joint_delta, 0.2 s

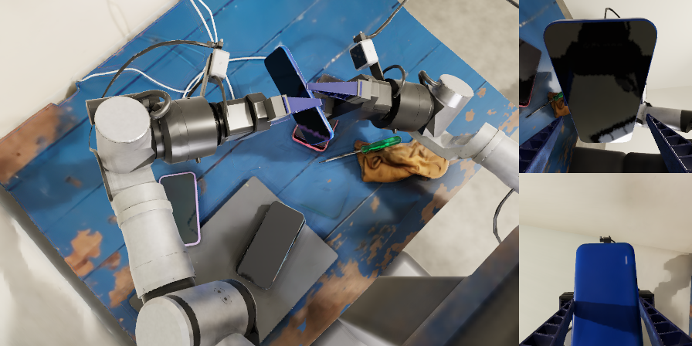R joints -1 -16 4 -93 -140 52 -127, 412 -86 272, 67 64 38, 35 18 -92, 76. L joints -73 26 -40 -38 126 91 109, 393 -65 270, -36 -88 -32, -36 -19 92, 103. Camera 249 159 907, 17 -16 -97, -69 -72 0

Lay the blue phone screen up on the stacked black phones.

R500500500500499500500459 L500500500500500500500460
